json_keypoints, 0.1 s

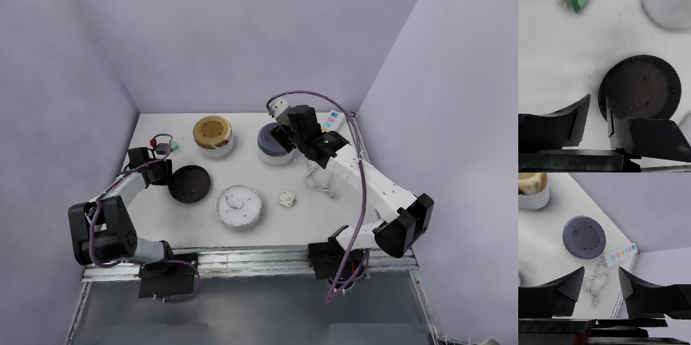R 364 -165 274, 85 10 -51, 41 -75 52, 71. L 336 337 55, 61 -10 -79, -15 -99 1, 35. Camera -135 6 857, 51 -5 -86, -8 -100 2
{"right": {"points": [261.5, -177.9, 335.4, 345.2, -131.2, 250.0, 382.3, -199.5, 297.5]}, "left": {"points": [263.3, 349.6, 149.6, 332.2, 310.3, 55.6, 340.6, 364.2, 55.0]}}

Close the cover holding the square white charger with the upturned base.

{"right": {"points": [261.6, -177.7, 335.5, 345.5, -131.2, 250.4, 382.2, -198.9, 297.5]}, "left": {"points": [265.5, 350.2, 137.3, 336.4, 311.0, 44.7, 345.3, 364.7, 44.7]}}
